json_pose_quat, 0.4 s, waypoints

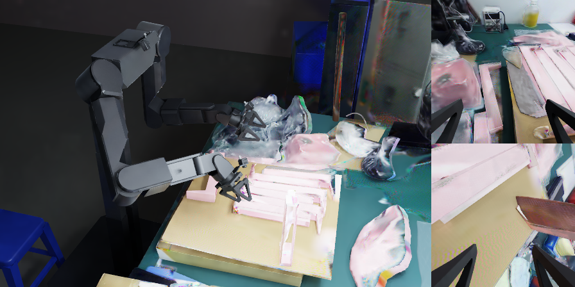R 501 -182 218, 66 -2 -75, 68 -42 60, 65. L 448 235 223, 94 2 -35, 1 -100 -1, 99. Camera 854 -1473 1361, -27 78 -56, 94 33 0
{"right": {"position": [0.501, -0.182, 0.218], "rotation": [0.197, 0.791, 0.502, 0.290], "gripper": 0.065}, "left": {"position": [0.448, 0.235, 0.223], "rotation": [0.008, -0.822, -0.003, -0.569], "gripper": 0.099}}

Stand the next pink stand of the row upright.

{"right": {"position": [0.486, -0.142, 0.202], "rotation": [0.088, 0.917, 0.301, 0.246], "gripper": 0.066}}
